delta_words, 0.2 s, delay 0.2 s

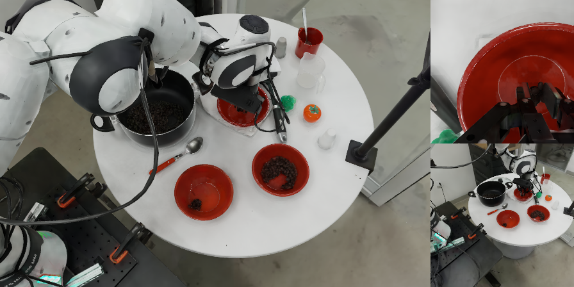R 81 902 589, -2 100 -2, -87 -1 49, 22. Camera 950, 0 89 46, 100 0 0

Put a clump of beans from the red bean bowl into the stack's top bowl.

R right 4 down 7 away 7 tipaway 1 ccw 2 tipright 1 close 22
